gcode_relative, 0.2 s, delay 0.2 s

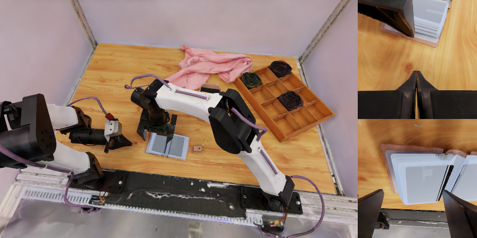R 179 120 35, -2 6 -100, -5 -100 -6, 84. L 149 221 35, 20 -88 -42, -97 -22 0, 0. Camera -116 -3 714, 50 5 -86, 11 -99 0

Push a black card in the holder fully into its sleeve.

T1 G91 G1 X0.1 Y0.3 Z-0.4 A0.0 B-0.1 C0.2 S88.4
